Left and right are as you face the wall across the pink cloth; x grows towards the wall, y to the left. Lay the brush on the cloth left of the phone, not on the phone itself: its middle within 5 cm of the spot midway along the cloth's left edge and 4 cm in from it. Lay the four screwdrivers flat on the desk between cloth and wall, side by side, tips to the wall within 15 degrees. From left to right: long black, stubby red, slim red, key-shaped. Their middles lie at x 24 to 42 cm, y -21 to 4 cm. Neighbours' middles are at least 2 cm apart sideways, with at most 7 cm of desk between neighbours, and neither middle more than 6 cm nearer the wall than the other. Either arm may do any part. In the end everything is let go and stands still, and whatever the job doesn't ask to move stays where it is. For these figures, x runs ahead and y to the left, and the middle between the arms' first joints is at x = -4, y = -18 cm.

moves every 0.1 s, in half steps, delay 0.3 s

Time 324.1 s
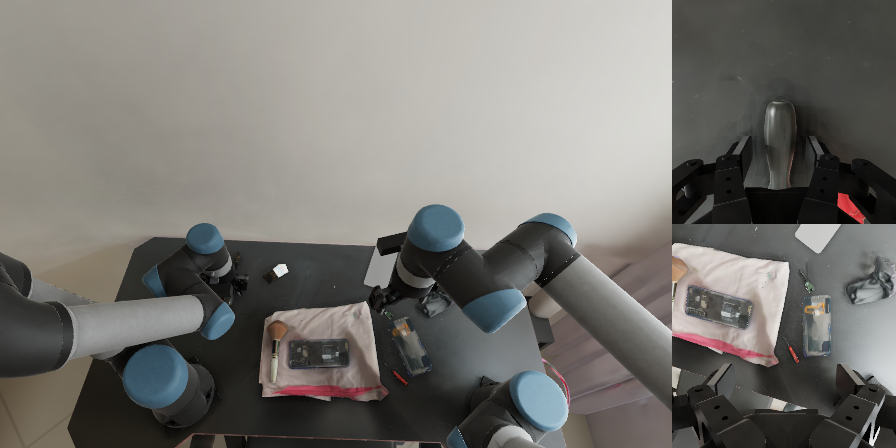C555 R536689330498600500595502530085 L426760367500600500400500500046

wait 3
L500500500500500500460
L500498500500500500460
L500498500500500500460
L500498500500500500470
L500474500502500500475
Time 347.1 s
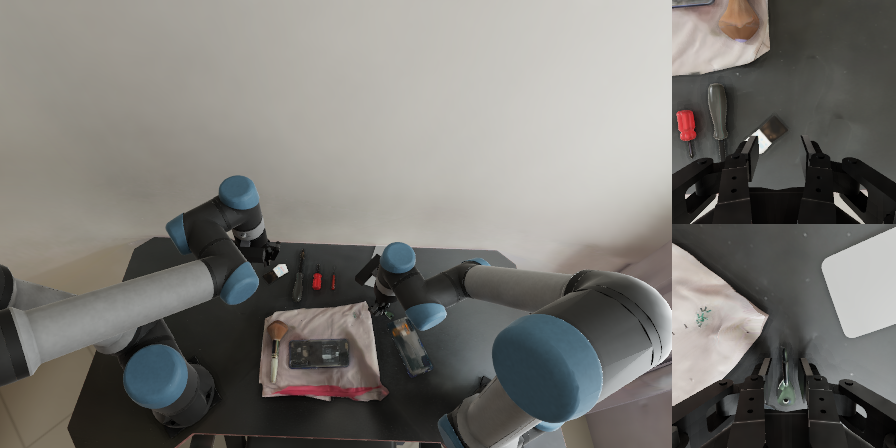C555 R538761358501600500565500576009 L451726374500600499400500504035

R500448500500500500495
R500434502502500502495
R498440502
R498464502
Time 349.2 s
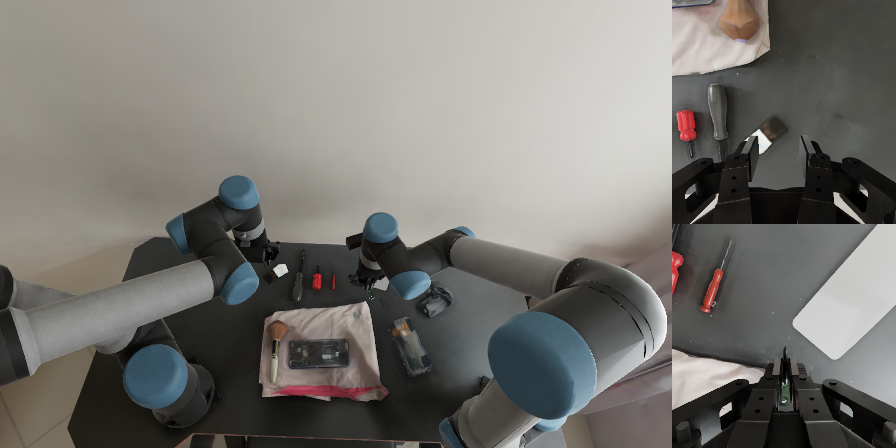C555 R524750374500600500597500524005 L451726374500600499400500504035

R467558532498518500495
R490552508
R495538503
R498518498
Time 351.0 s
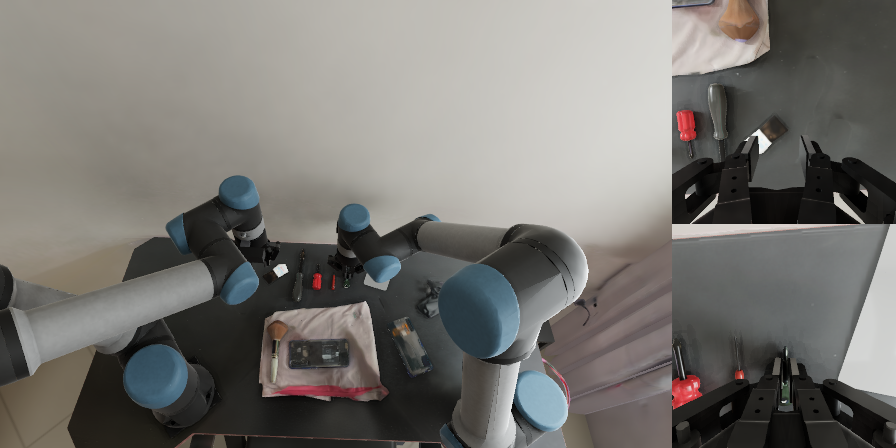C555 R513761384500600499600500491017 L451726374500600499400500504035

R505398495
R517380479
R526378467
R535394452
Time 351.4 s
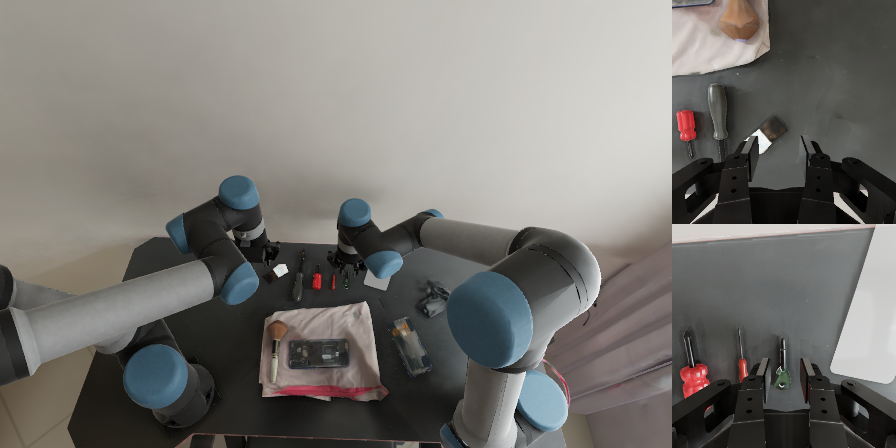C555 R514750383501600499600499491027 L451726374500600499400500504035

R539412449
R534442456
R526460467
R514480484
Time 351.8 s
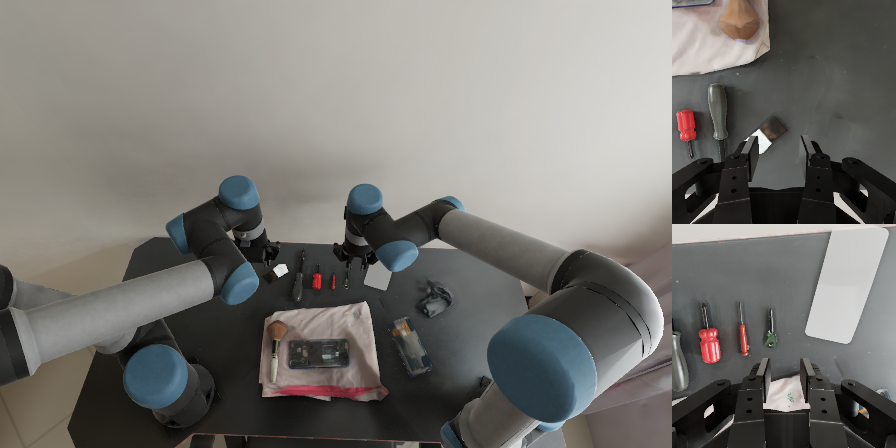C555 R519732375501600499600499491027 L451726374500600499400500504035

R508490493
R502496500
R502496500
R502496500
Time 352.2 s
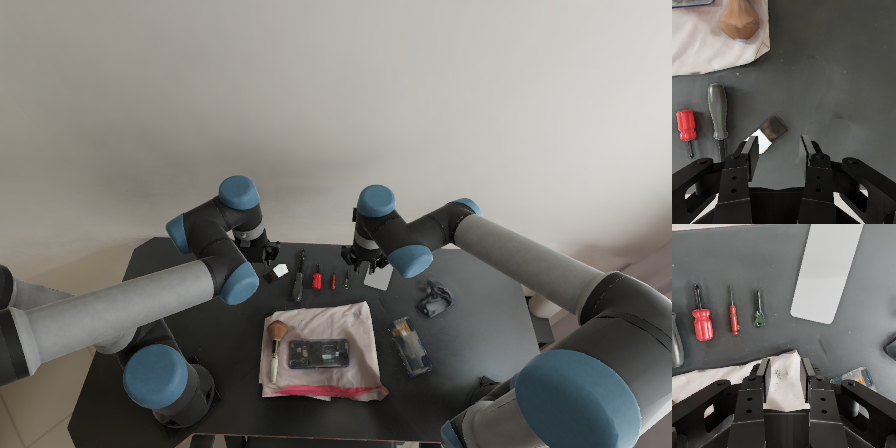C555 R522727371500600499600500491027 L451726374500600499400500504035

R502496500
hold
hold
hold
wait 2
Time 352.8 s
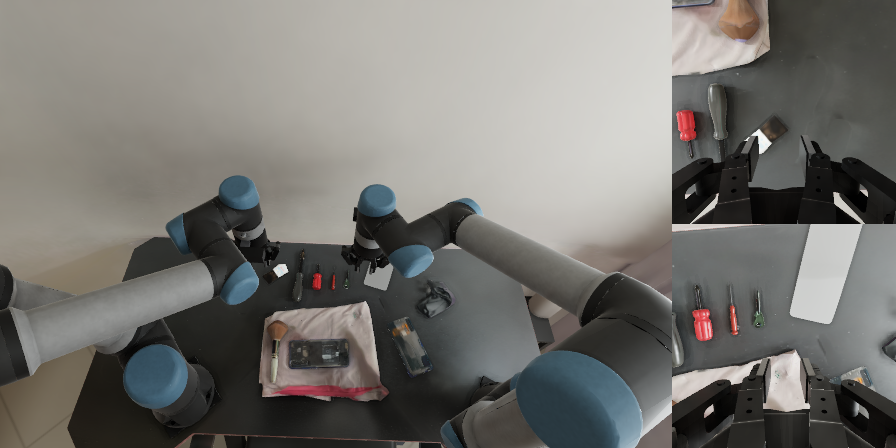C555 R522727371500600499600500491027 L451726374500600499400500504035

hold
hold
hold
hold
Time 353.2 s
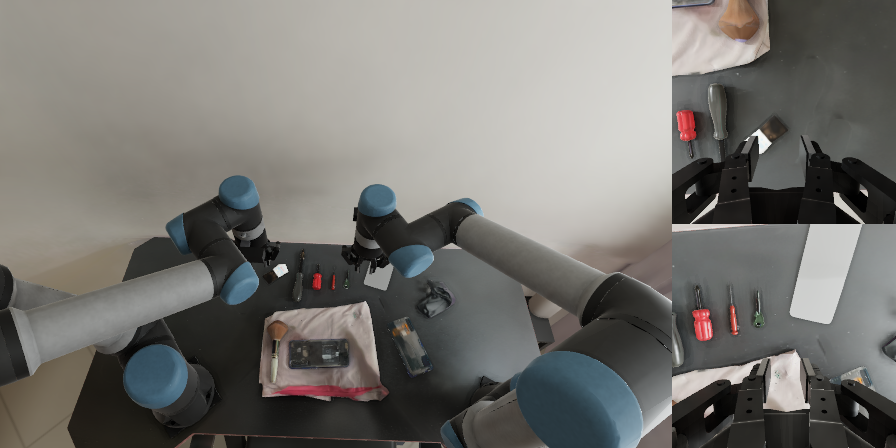C555 R522727371500600499600500491027 L451726374500600499400500504035

hold
hold
hold
hold
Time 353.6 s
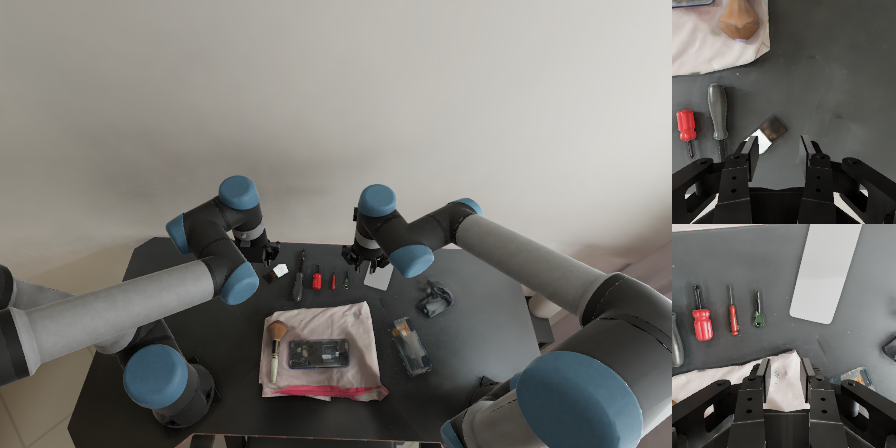C555 R522727371500600499600500491027 L451726374500600499400500504035

hold
hold
hold
hold
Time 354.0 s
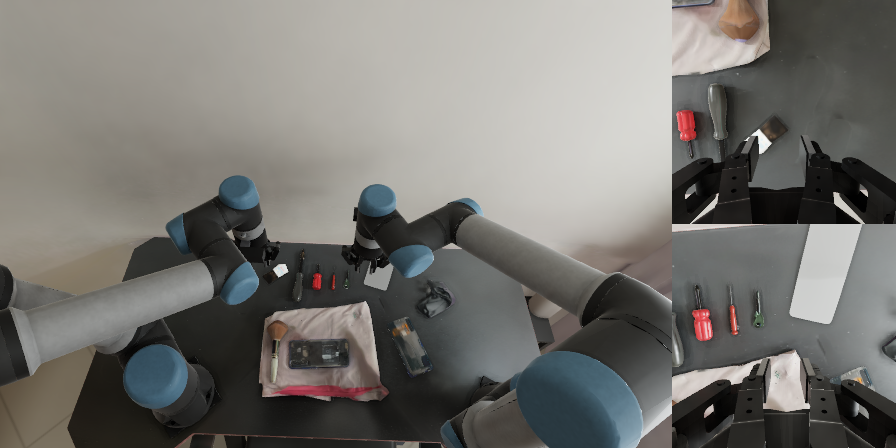C555 R522727371500600499600500491027 L451726374500600499400500504035

done
